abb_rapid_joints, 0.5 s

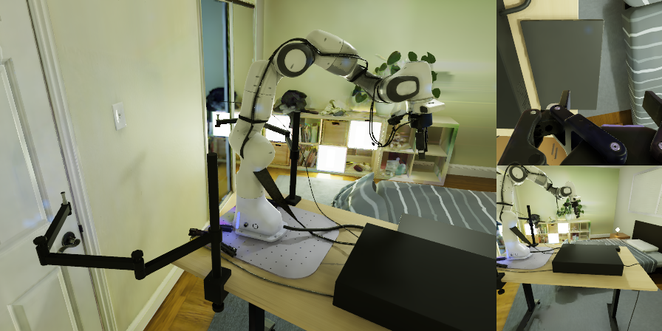R joints -124 10 -20 -107 -6 128 39, 543 366 286, 24 0 -97, -1 100 0, 84. Camera 590 -939 708, -50 78 -38, 84 54 0
MoveAbsJ [-124.3,10.5,-20.4,-107.0,-6.2,128.4,39.2], vmax, fine, tool0;
g_MoveTo 83.8;

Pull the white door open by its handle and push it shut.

MoveAbsJ [-120.9,-6.5,-19.2,-110.6,-13.2,112.2,43.9], vmax, fine, tool0;
